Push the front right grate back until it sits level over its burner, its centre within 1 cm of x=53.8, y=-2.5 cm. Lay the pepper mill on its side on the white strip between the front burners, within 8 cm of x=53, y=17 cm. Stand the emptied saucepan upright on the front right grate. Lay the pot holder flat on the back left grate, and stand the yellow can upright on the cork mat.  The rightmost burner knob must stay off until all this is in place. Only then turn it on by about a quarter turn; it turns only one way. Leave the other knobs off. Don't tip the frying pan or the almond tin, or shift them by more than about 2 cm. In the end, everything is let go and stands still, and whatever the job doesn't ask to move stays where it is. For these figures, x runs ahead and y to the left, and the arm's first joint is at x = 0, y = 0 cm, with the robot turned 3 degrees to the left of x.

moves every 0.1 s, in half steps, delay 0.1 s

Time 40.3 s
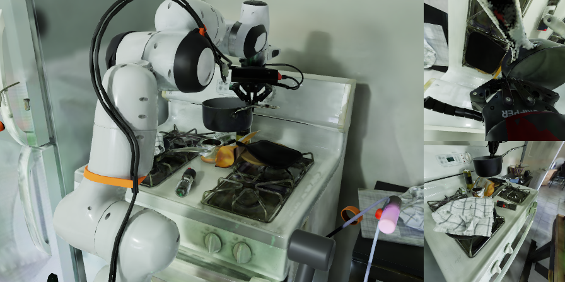C524 R534615566501597524401498512005e476546444

R534512358506466503495e473456406
R525514364508468501495e469462411
R519512373508472499495e466466417
R513512384510476500495e465470423
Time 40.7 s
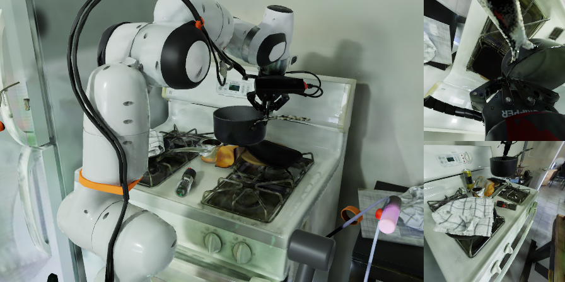C524 R542616548496596528400497493005e475541433

R507512396508478499495e466476431
R500512409508482499495e466480439
R498510422506486499495e471484450
R495508438506490499495e473488458
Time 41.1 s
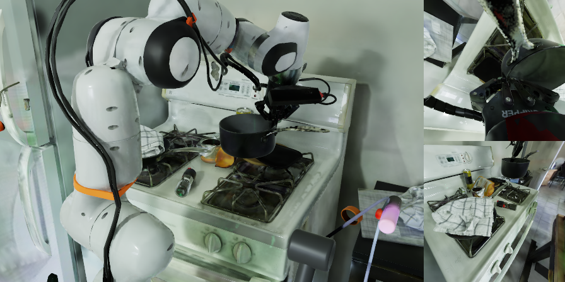C524 R545617534493595531402499481005e472538425

R494506456504494501495e479490468
R491502470e484494479
R491502482
R492500488
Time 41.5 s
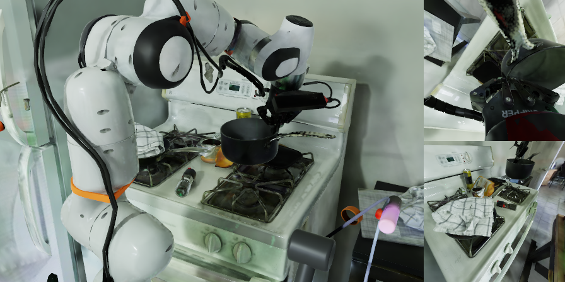C524 R546618529492594533403500477005e470537421

R492500490
R494500491
R494500491
R495500493
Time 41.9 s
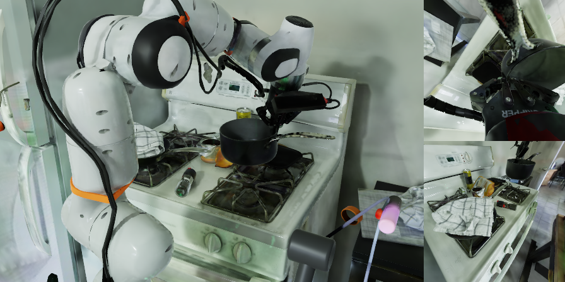C524 R545618528492594533403499477005e469536420

R497500495
hold
hold
hold
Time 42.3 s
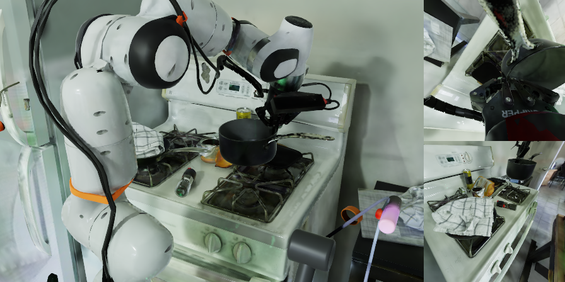C524 R544618527492594533403499478005e468536420

hold
R504524501
R506550501
R508578499
R508596499
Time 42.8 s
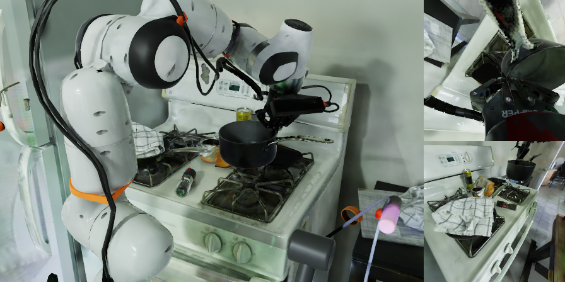C524 R545621527492594533402499479005e469536420

R508576501
R510572502
R509566504
R507560505
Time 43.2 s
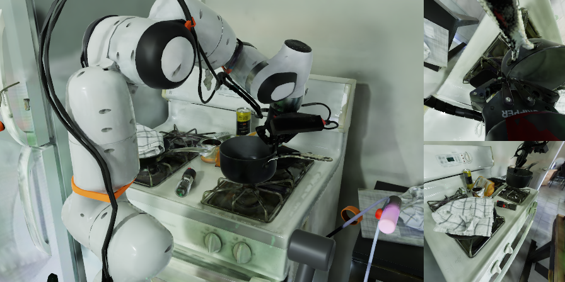C524 R545633526492594533402499479005e471537422

R505556505
R503548505
R503540507
R503526507
